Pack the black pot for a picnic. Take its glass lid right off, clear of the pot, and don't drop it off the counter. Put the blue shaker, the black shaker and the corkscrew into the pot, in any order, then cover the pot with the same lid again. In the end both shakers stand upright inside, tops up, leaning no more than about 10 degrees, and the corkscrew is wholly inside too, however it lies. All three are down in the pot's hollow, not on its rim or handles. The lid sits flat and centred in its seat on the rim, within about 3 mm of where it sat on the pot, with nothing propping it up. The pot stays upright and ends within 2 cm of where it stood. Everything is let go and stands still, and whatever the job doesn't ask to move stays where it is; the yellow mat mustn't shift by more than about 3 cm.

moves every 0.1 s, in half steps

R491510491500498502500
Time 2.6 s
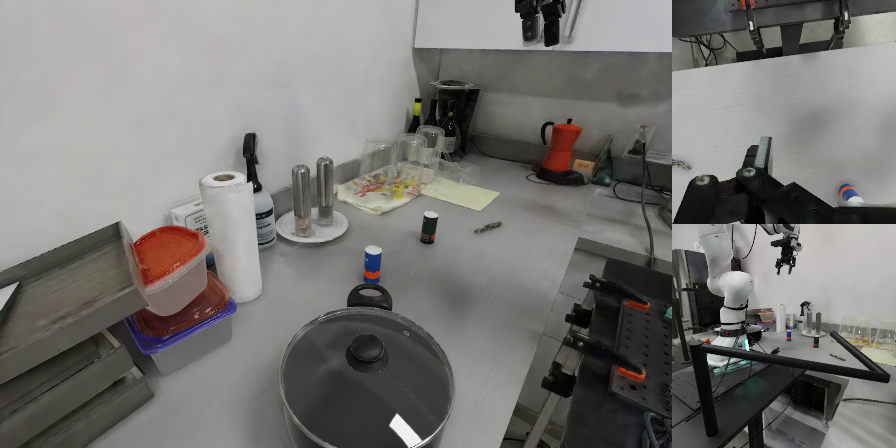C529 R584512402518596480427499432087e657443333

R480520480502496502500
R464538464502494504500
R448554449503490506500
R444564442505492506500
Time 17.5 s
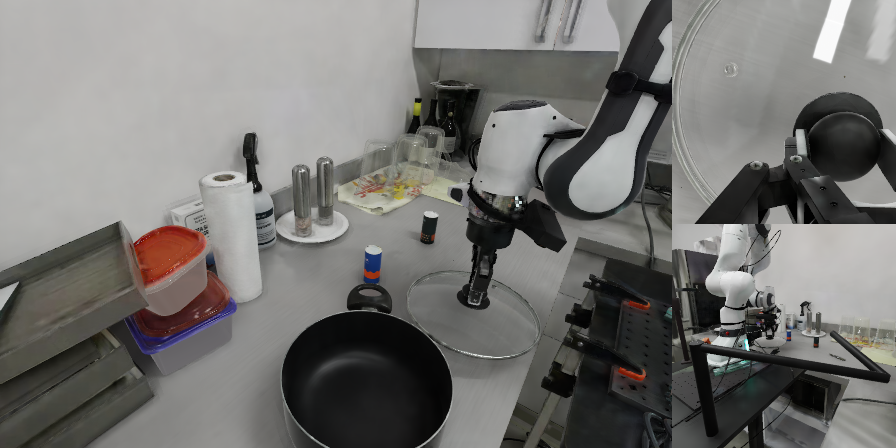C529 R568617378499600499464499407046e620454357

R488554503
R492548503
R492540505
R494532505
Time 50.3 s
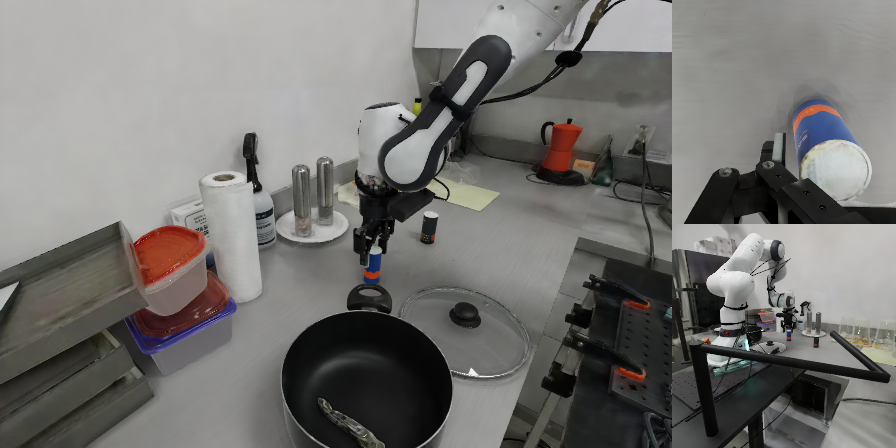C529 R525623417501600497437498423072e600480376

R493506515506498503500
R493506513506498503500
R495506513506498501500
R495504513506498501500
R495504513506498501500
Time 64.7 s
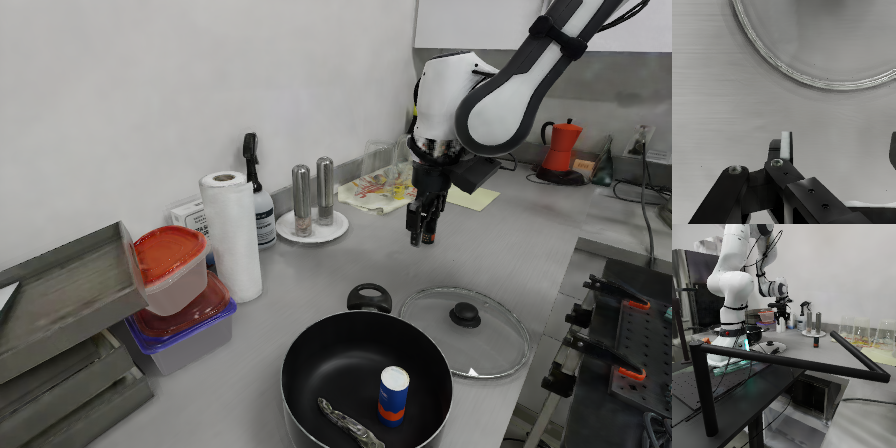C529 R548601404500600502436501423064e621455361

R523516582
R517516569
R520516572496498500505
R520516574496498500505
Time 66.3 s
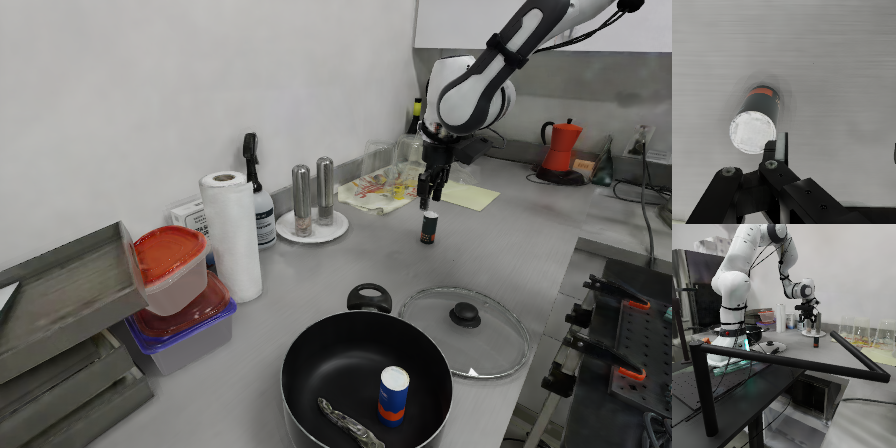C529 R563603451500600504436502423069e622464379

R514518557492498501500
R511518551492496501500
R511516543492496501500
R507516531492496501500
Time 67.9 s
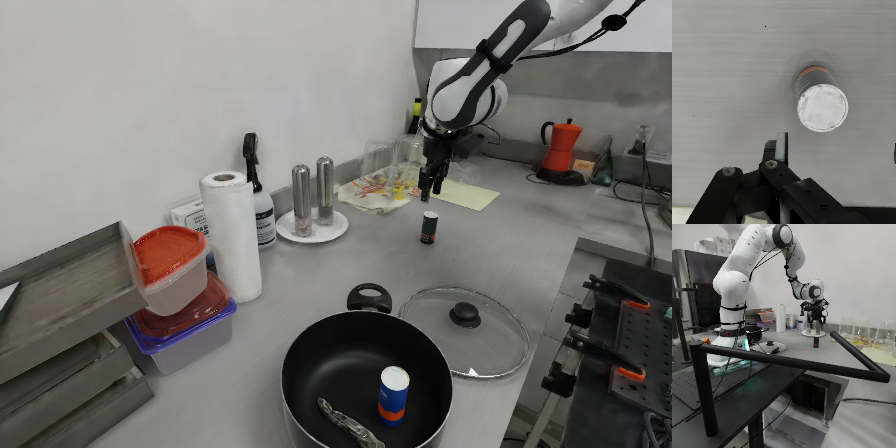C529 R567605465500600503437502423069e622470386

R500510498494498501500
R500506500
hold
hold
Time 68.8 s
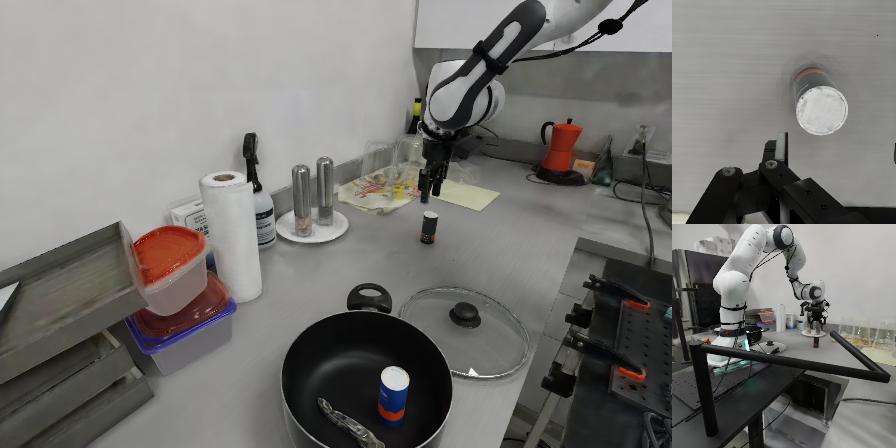C529 R567606465499600501437500422069e622471387

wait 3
R508518499
R512538499
R514564499
R514582501
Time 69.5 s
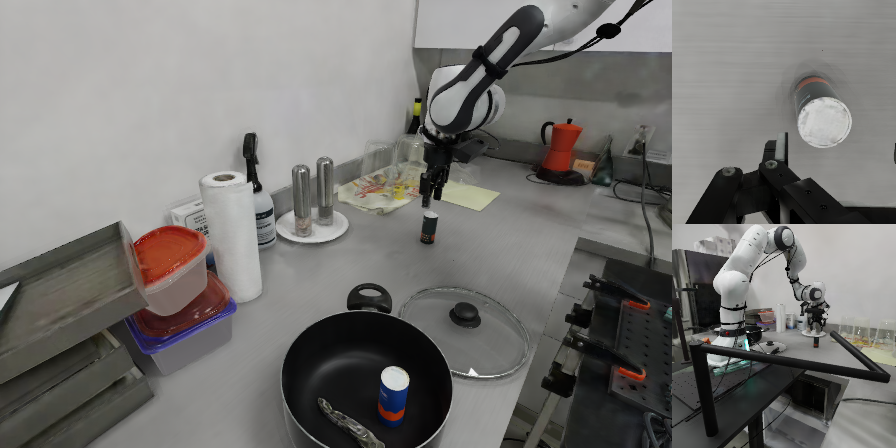C529 R569610464500600499437499423069e622473388

R506582503
R503574508
R499556510
R497540514
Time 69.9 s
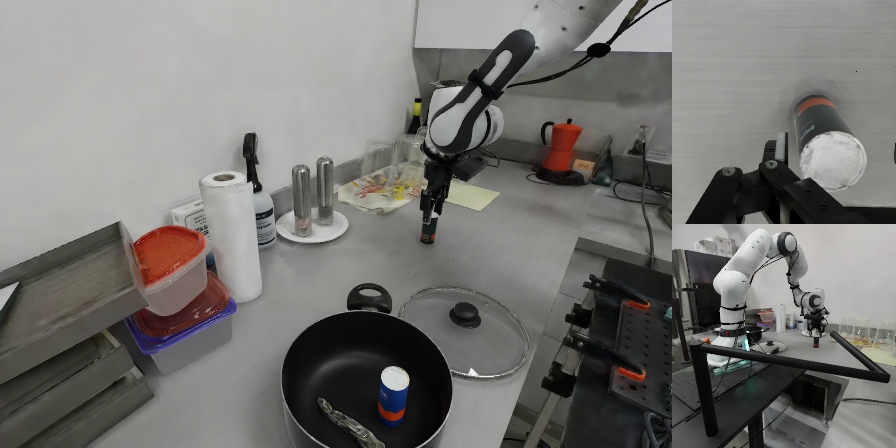C529 R570620463500600498436498423069e620478391

R496524517
R496516517
R498512516
R497510514
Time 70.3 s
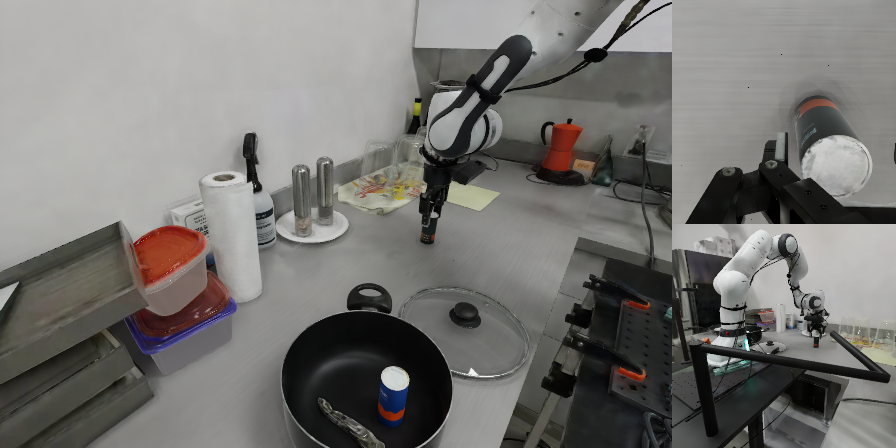C529 R570622463500600498436498423069e620479392

R497510514
R497512514
R497512514
R499510510
R501508510504498500460
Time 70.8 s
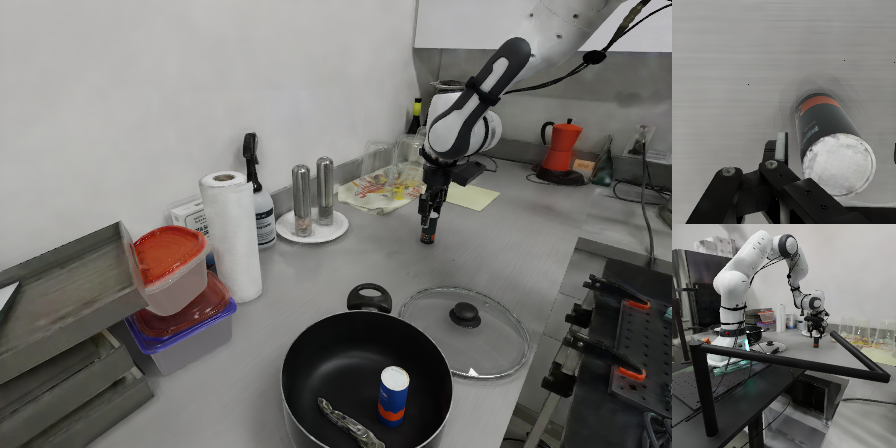C529 R569623464499600499436498423068e619480393

R501506510504498500460
R503504508502498500460
R503504506502498498460
R502502504502498498460
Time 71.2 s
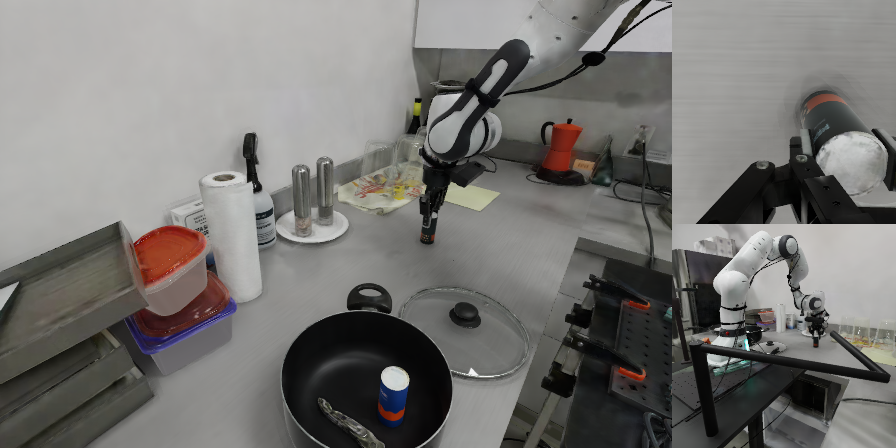C529 R569623465499600500437499422041e619480393

R502500502502500498460
R502502500502500498460
R500502500500500500460
hold
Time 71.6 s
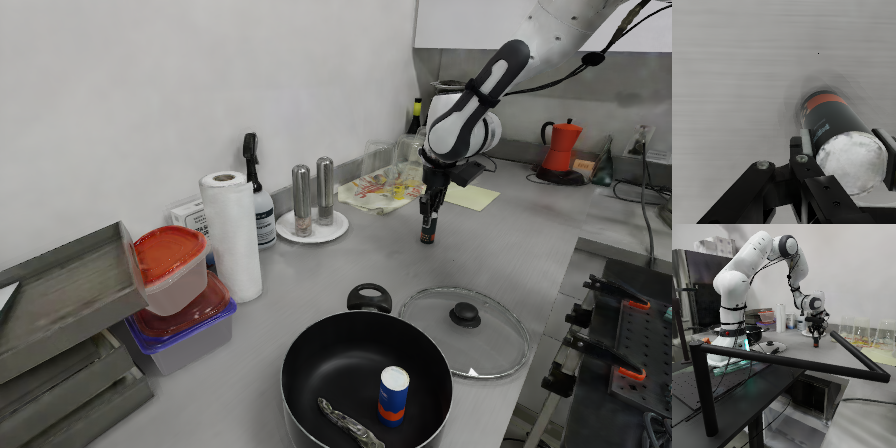C529 R569623465499600500437500422041e619480393

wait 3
R500488500
R500476500
R500446500
R500416498
R501408494
R507408487
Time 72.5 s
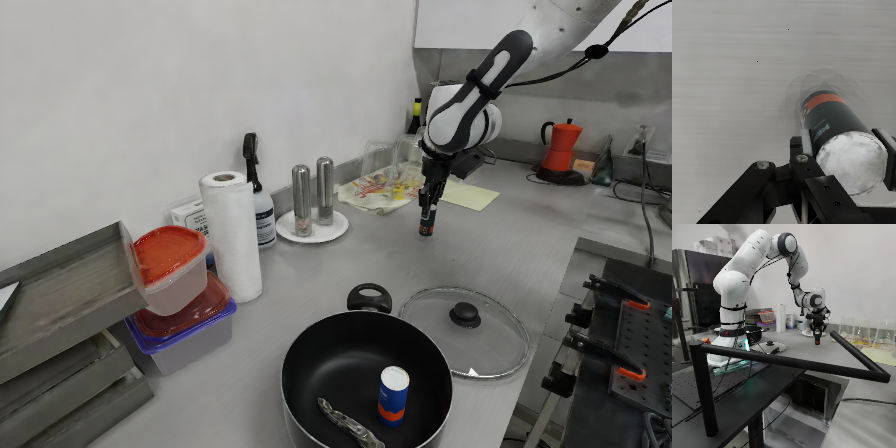C529 R568617468498600502437501422041e620478391

R508432481
R511454475
R511472471
R511480471
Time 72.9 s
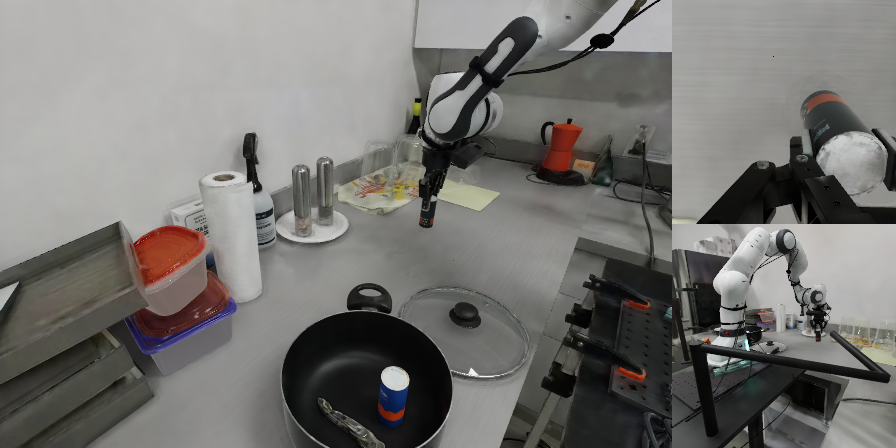C529 R568612469498600502437501422041e621475390

R511480471
R509480473
R508478477
R504482481
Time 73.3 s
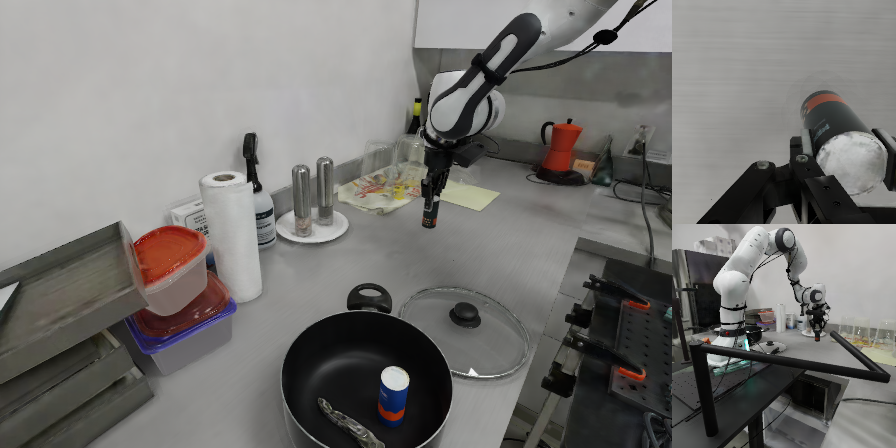C529 R569611466500600501437500422041e622474389

R501486488
R499494492
hold
R498506502
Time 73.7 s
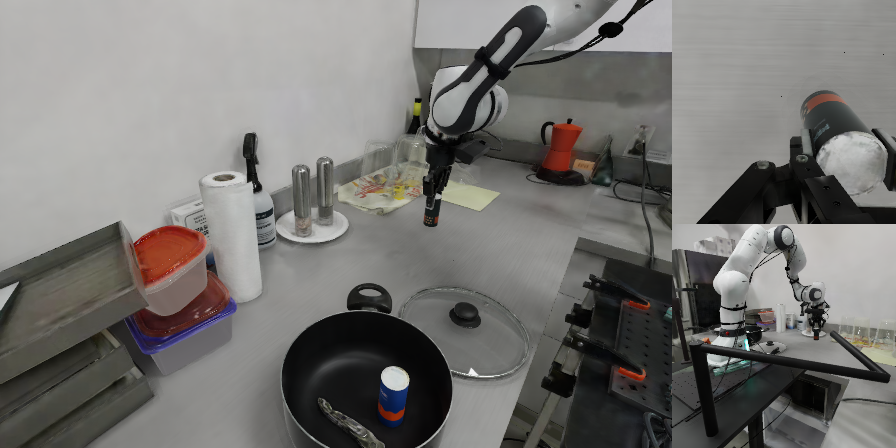C529 R570609464499600500437500422041e622472387

R498506504
R499506506
R499506506
R497506506
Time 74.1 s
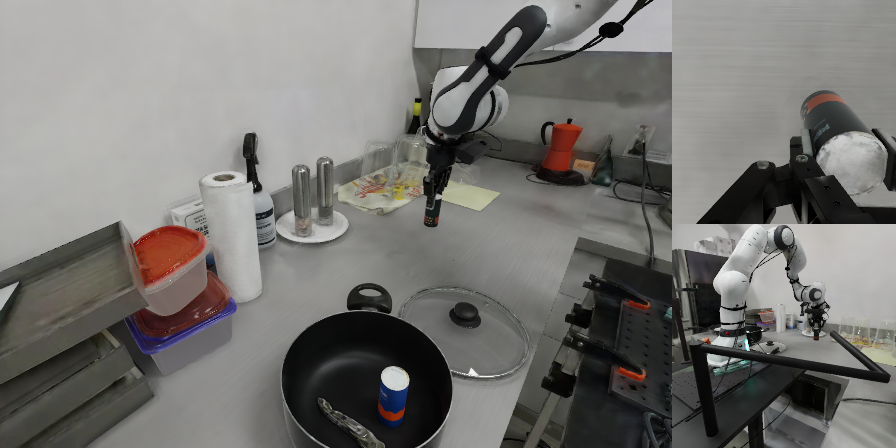C529 R570609464499600500437499422041e622472387

R497506506
R496506504
R494506505
R494504505
R495504507
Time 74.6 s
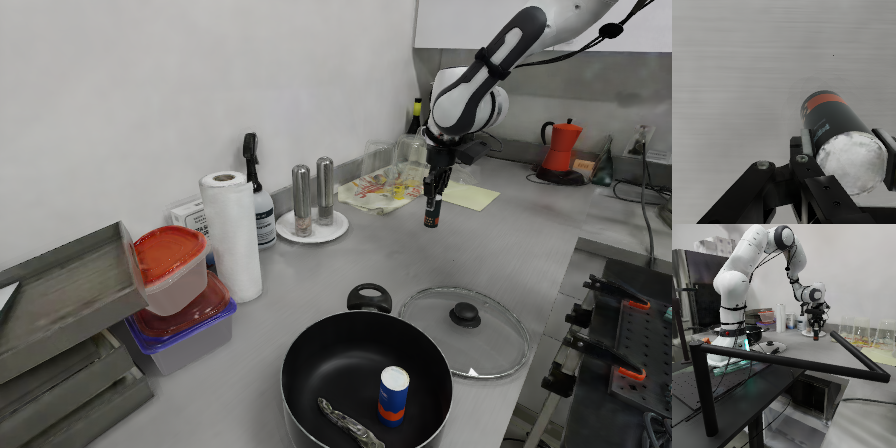C529 R570610464499600499437499422041e623472388

R497502506
R497500508
R497500506
R499500506
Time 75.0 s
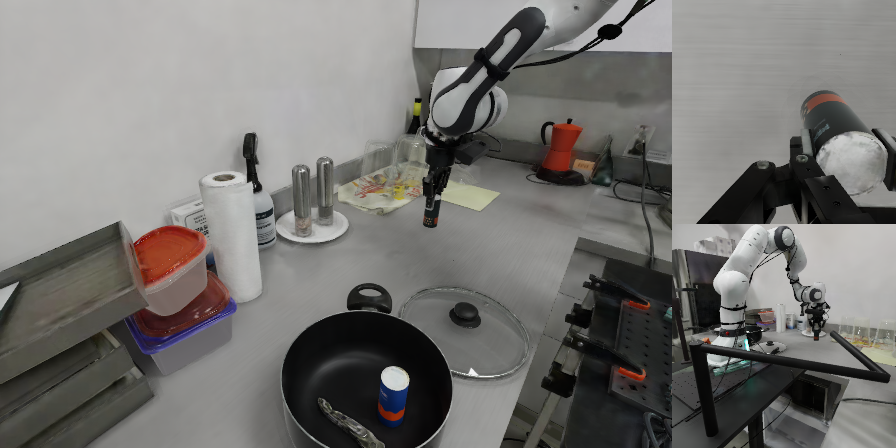C529 R569610465499600500437499422041e622472388

hold
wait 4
R492496483
R485492467
R474486440
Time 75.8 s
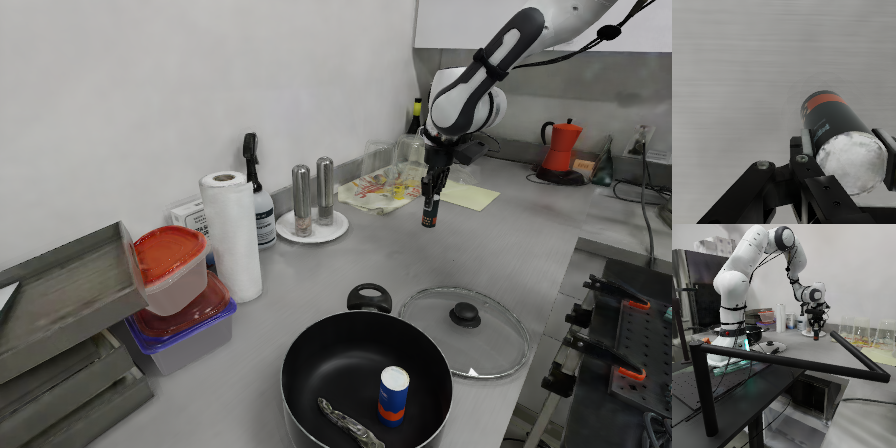C529 R568610464498600500438499422041e622472388

R465480417
R463472399
R479470418
R483466415
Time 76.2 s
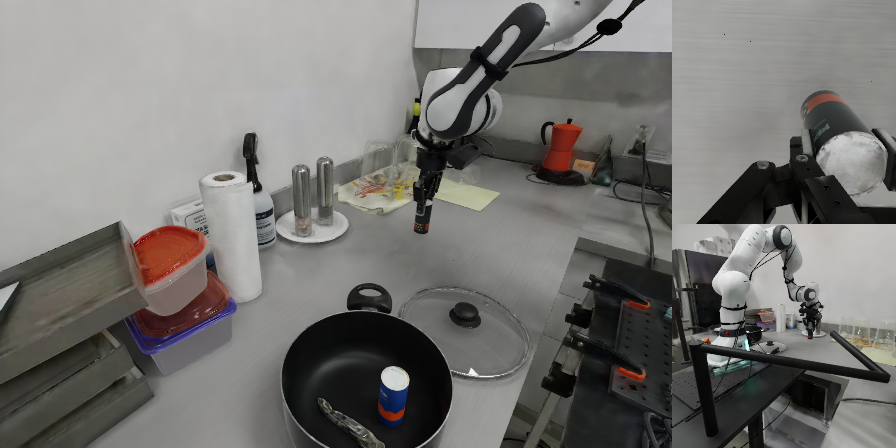C529 R561609454498600499439498421041e620470384

R487464413502504498490
R482462403502504498490
R489468417504504496490
R487466413504504496490
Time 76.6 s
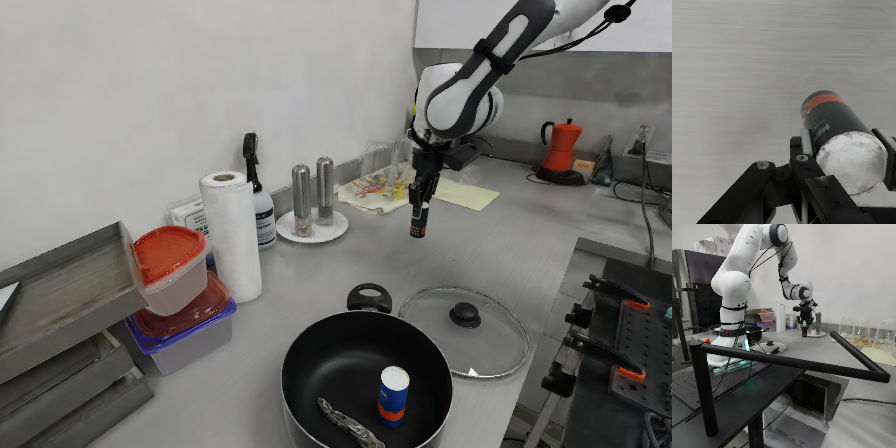C529 R556606444498600499439498421041e619466379

R487466411504504498490
R482464405504504498490
R492468422
R490466421504504496490
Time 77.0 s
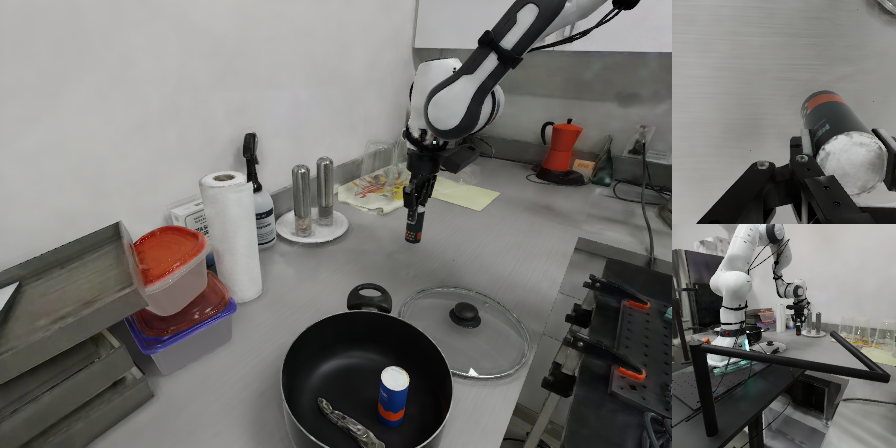C529 R550604433498600499438498421041e618463374

R489466417504504496490
R484466409504504496490
R492470422
R492468420
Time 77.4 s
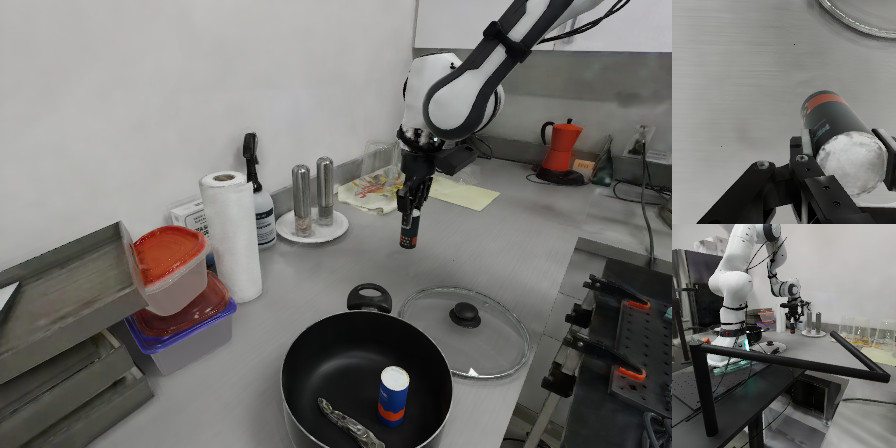C529 R545601423498600499438497421041e618461369

R491468418
R489466411
R496470426
R494468422
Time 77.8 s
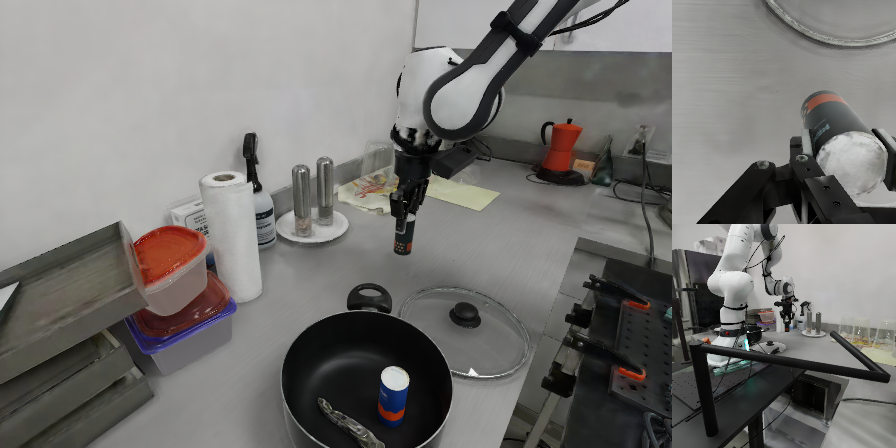C529 R540599412497600499438497422041e617459365

R494466420504502496490
R491466412504502496490
R498470428504502496490
R498468424503502494490
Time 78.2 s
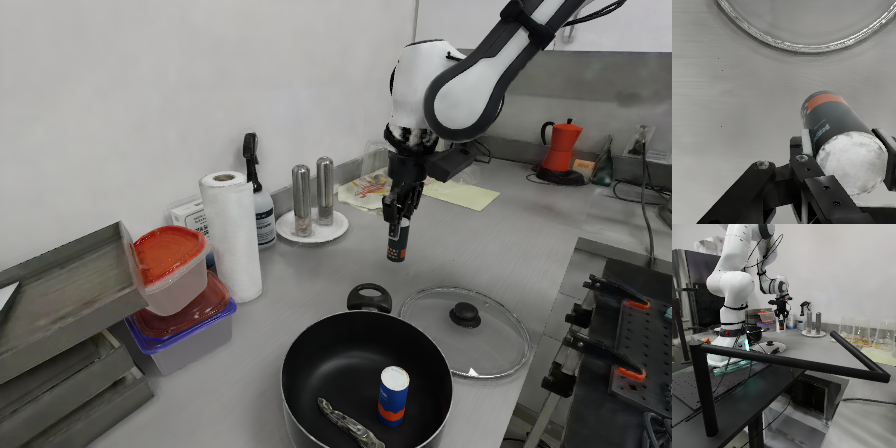C529 R534596402497600499439497421041e617457361

R496468422503504494490
R493466414503504494490
R501470430503504494490
R500470428503502494490
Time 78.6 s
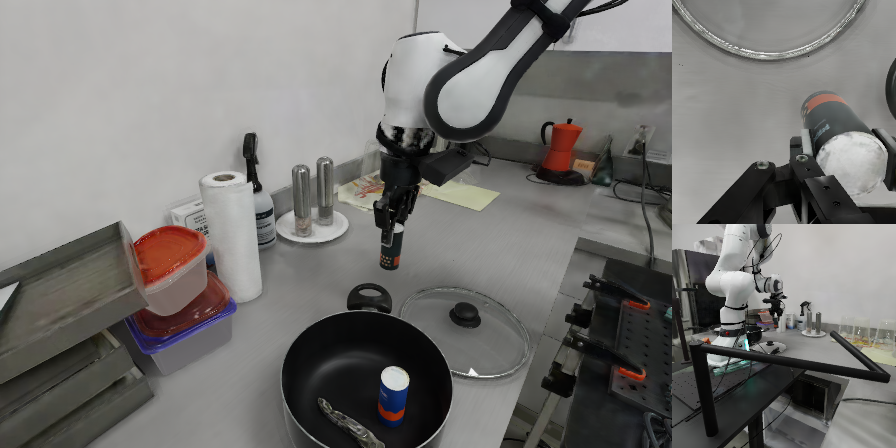C529 R529594391496600498438496421041e617456357

R498468426505502493490
R493466416505504493490
R499470432505504493490
R497470430503504494490
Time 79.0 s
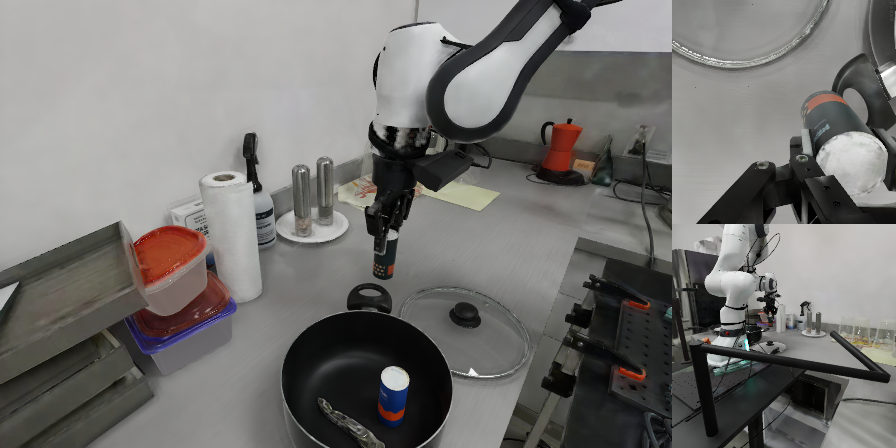C529 R524591380496600498438496421041e616455354

R495468430505504493490
R490466423505504493490
R494470438505502493490
R489470435505502493490
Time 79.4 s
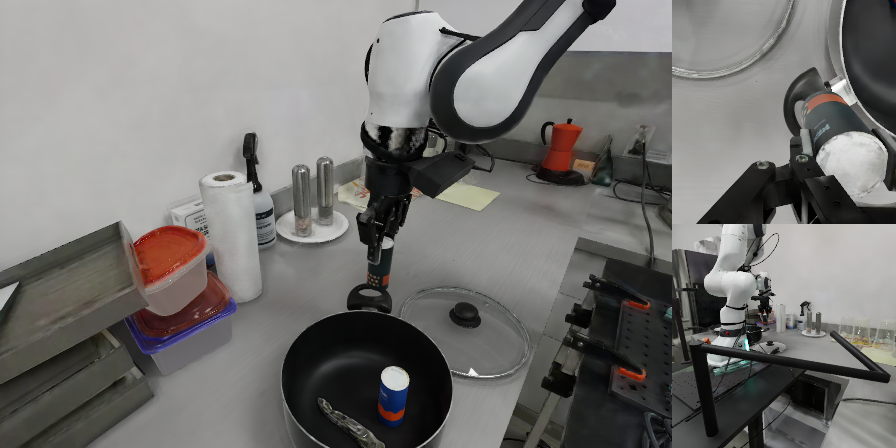C529 R521589369496600498438496421041e616454350

R487470433505504493490
R480468426505504493490
R488472441505504493490
R484482439505502493490
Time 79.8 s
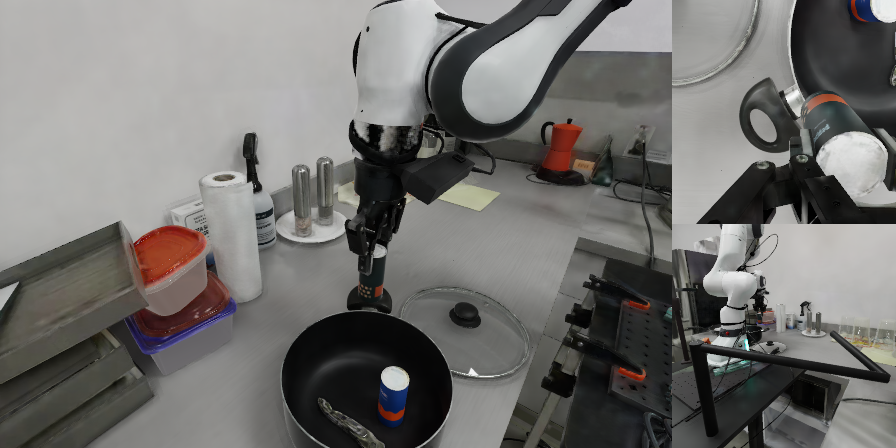C529 R516586359496600498438496421041e615454348

R481494438505504493490
R476504428505504493490
R482508444505504493490
R483534452503502494490
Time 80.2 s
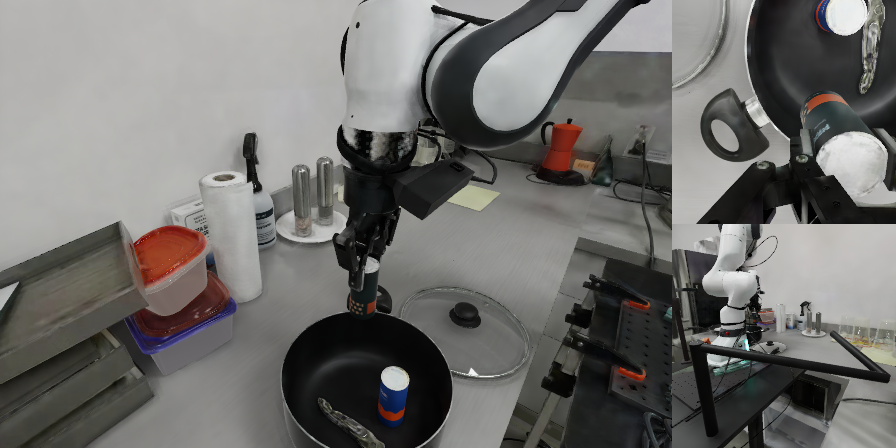C529 R512586349497600498438497421041e612455346

R486556463505504493490
R484576465505504493490
R485562475504504496490
R488570485
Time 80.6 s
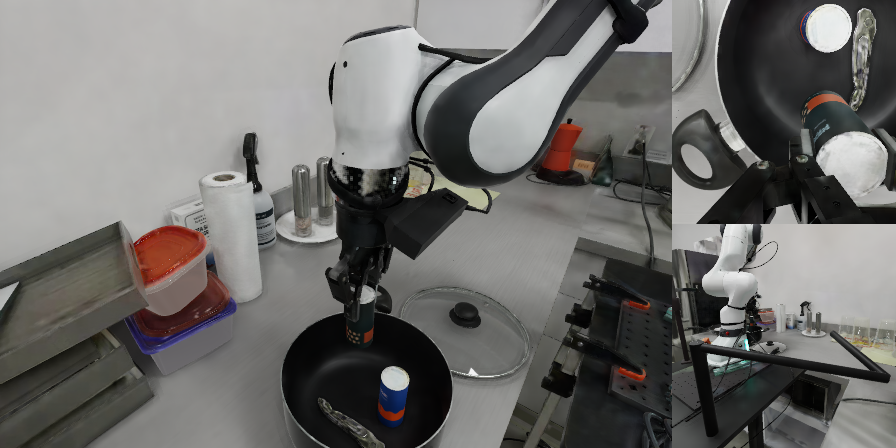C529 R511595343499600498438498421041e606460346

R490576497506504499490
R492588505506502499490
R496572504506502499490
R496572504506502499490
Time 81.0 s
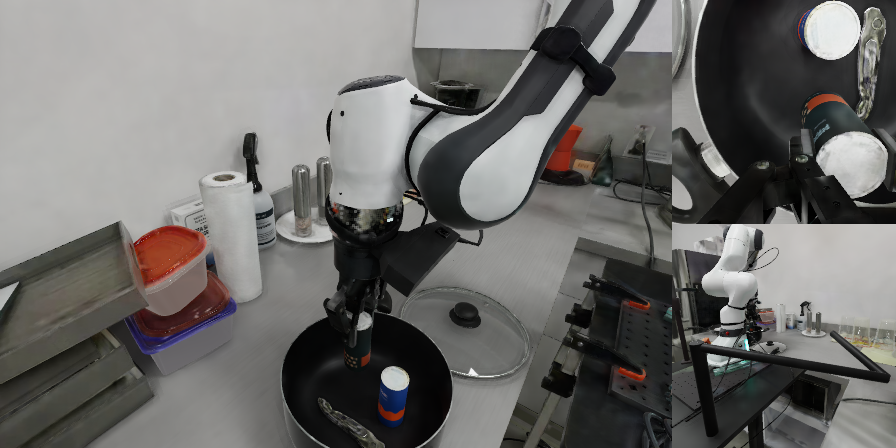C529 R511606342499600497438497421041e600465348

R495564507506504499490
R495558507508504499490
R496552504508502499490
R496546504508502499490
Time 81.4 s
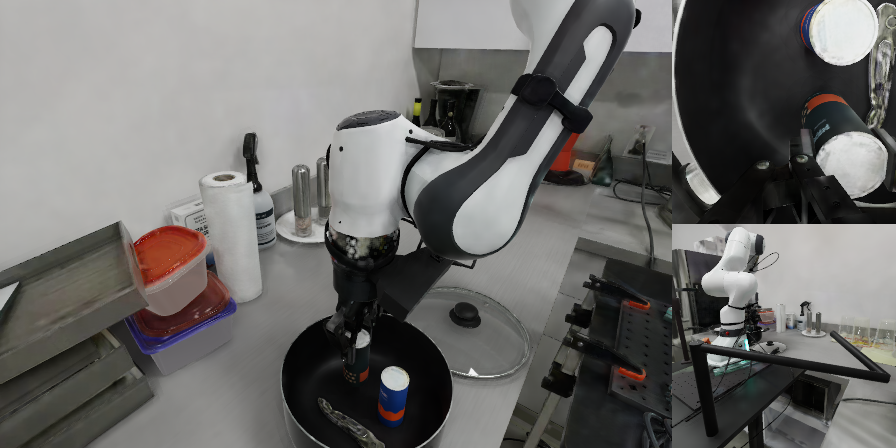C529 R510615342499600498438498422041e595470348

R496536504506502499490
R497528506506502499490
R497524506506502499490
R499522508508502499490
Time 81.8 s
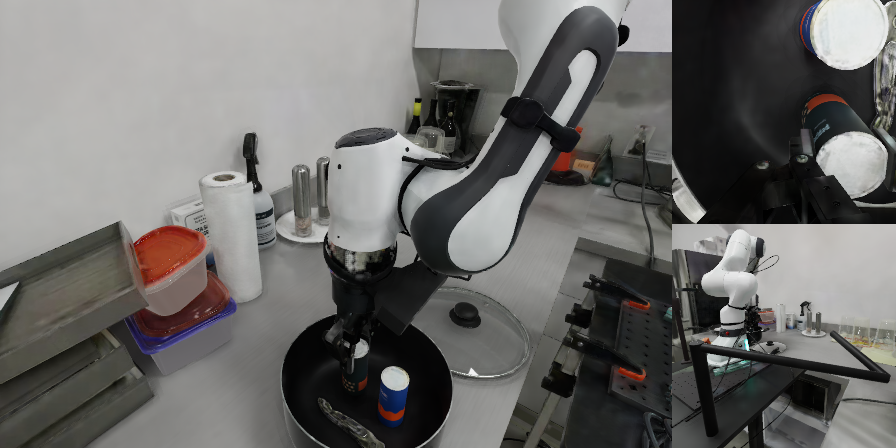C529 R510619342499600497438497422041e593472349

R501522506508502499490
R501522506508502499490
R500518504506502499490
R501512506506502499490
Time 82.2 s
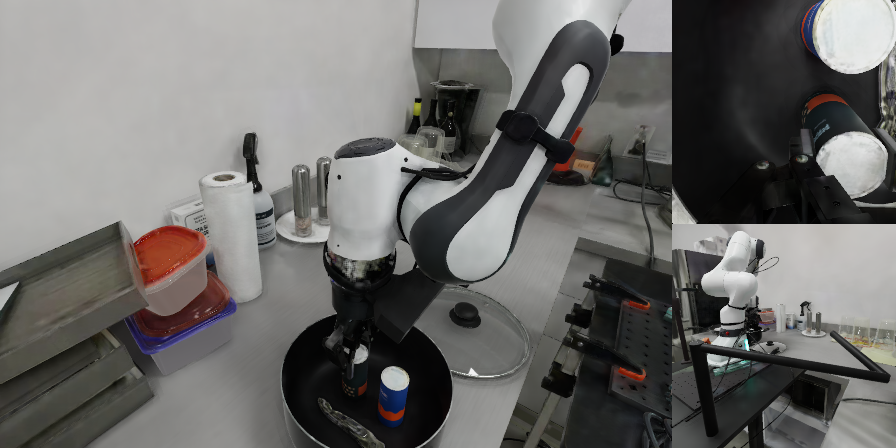C529 R510622342499600497438498422041e592474349

R499506506506502499490
R501502508508502499490
R501502506508502499490
R502502504506502499490
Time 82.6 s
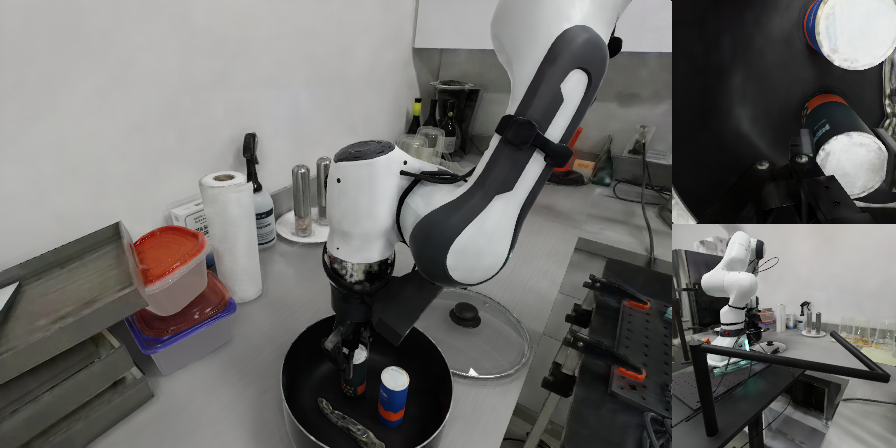C529 R510622343499600499438499422041e591474348

hold
hold
hold
hold
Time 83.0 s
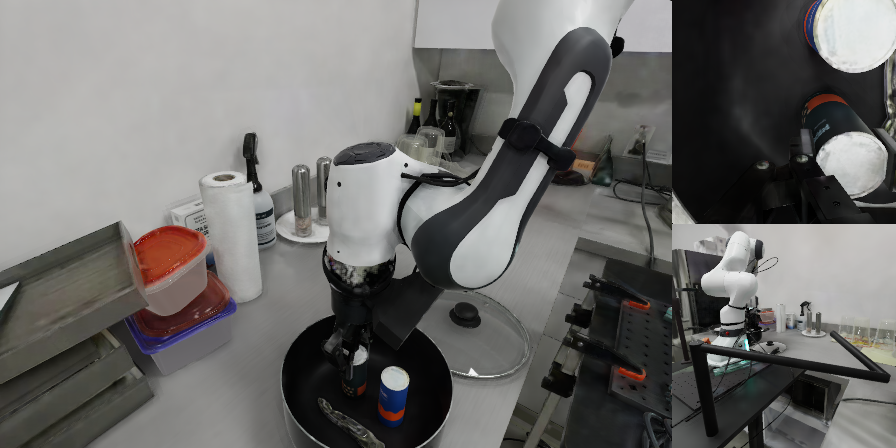C529 R510623343500600500437500422041e591475347

hold
hold
hold
hold
R502498500500500500518
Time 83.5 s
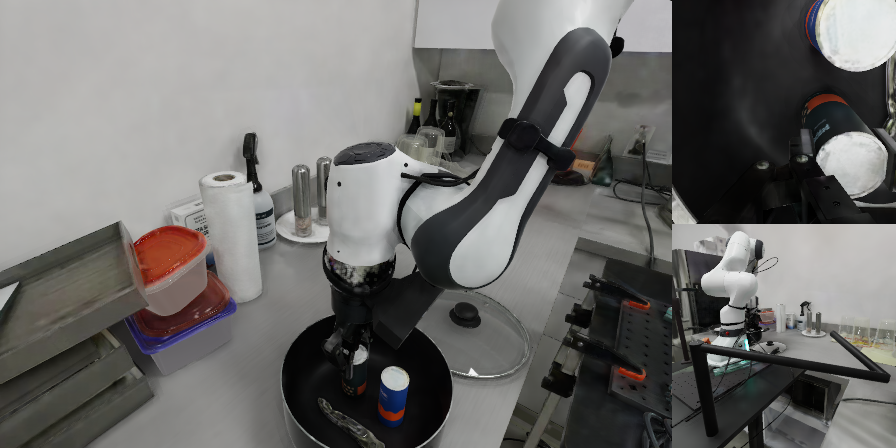C529 R510623343500600500437500422041e591474347

R502496500500500500518
R502480500500500500518
R502464500500500500512
R504422502500496500500
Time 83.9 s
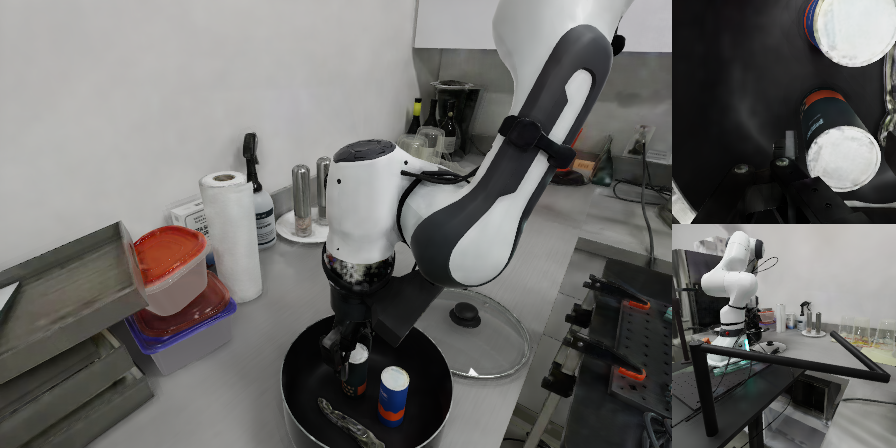C529 R509621343499600501437500422059e592473347

R508386501500492500500
R537386512500488498500
R569400525498486496500
R592426533495486494500
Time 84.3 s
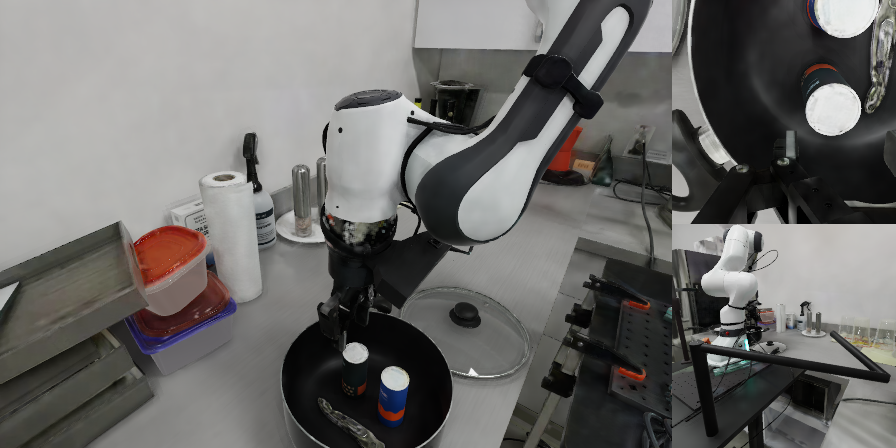C529 R509607346497600503440500420058e599466347

R607462539495486494506
R613484540495486494506
R613498539494486497505
R606504537494486499500
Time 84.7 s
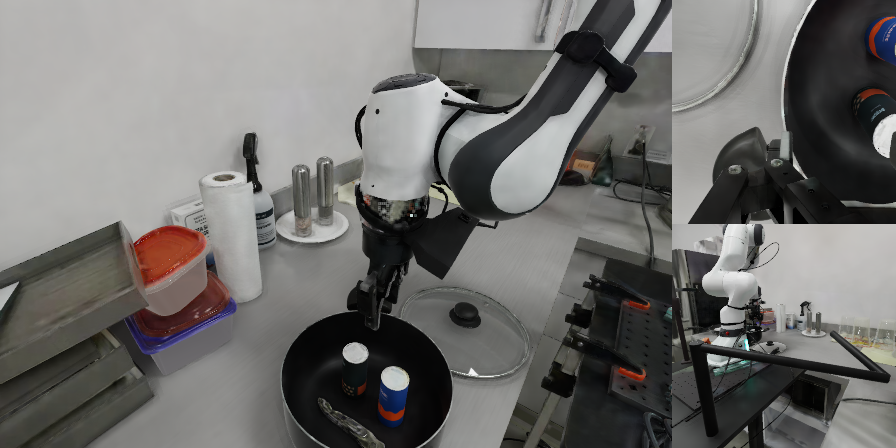C529 R522605354500600503445502417064e606460349

R605506539494486501500
R600504538494486503500
R599502540496484502506
R599500540496484502506
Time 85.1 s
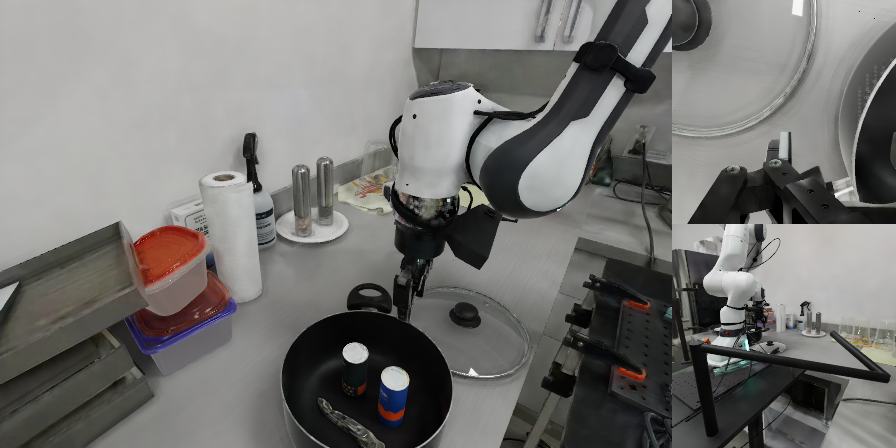C529 R535608361501600501450501413068e611457351

R599500542496484502500
R597500544498486502500
R597500546498486504500
R595500546498486504500
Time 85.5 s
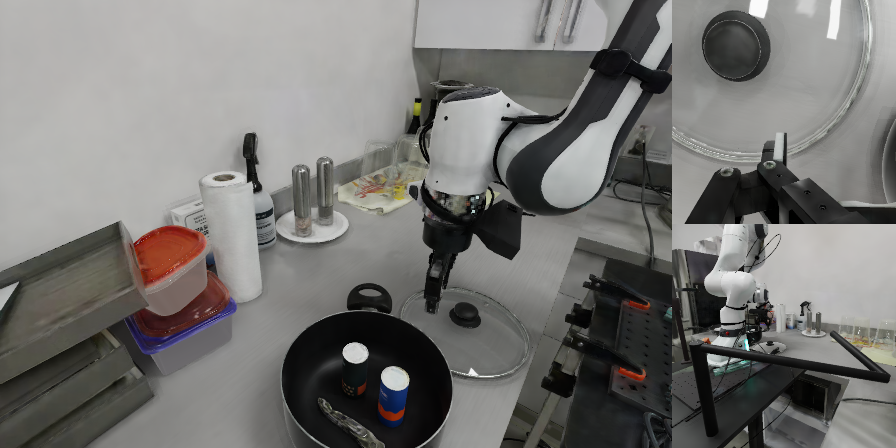C529 R548610368501600500455501411070e616455353

R572496533500488504500
R566496531500488502500
R557494526500488502500
R553494527500488504500
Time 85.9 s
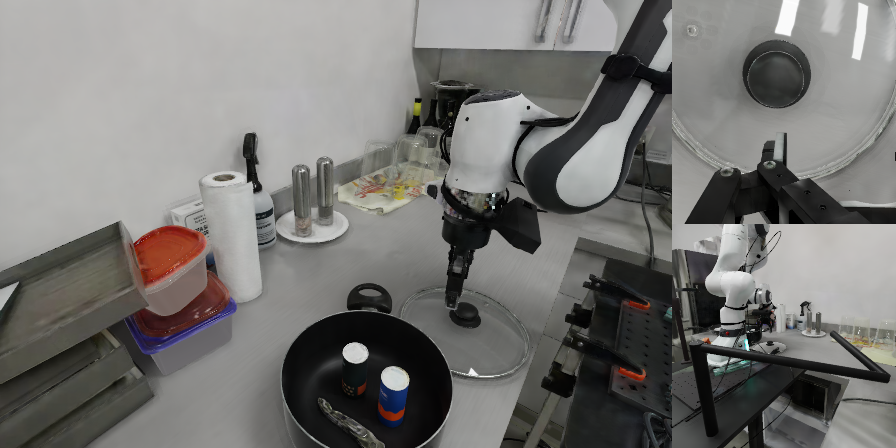C529 R557612372501600500459500409070e619454355

R551494527500490504500
R547494525500492504500
R539494522502492502500
R532492519502492502500
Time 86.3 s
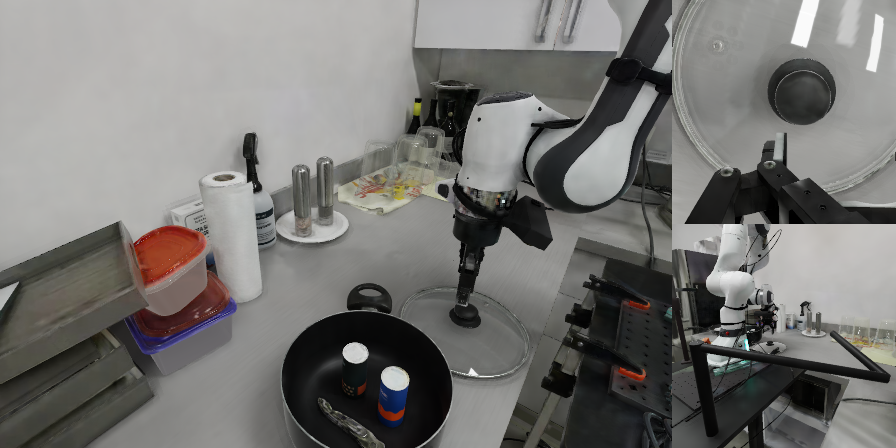C529 R562613375501600500461500408070e621453356

R528492515502492502500
R528492513500492504500
R528492515500494504500
R528492515500494504500
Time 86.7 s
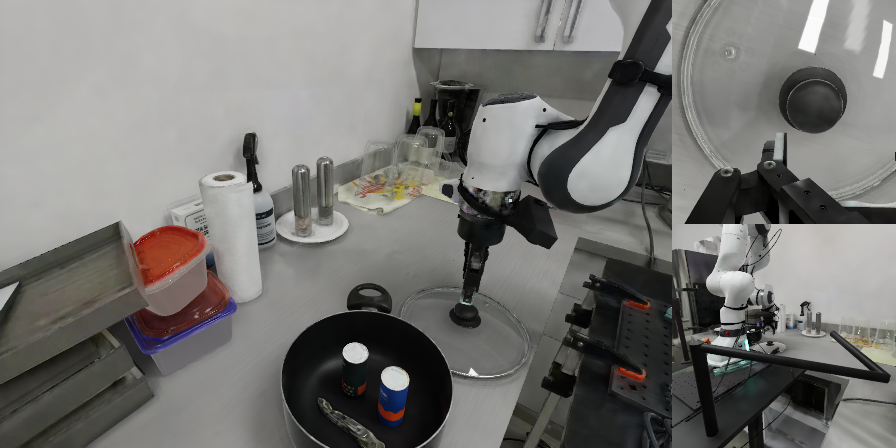C529 R564613377500600500462500407070e622453356

R523490512500494504500
R517490508500494502500
R513488505
R510488503
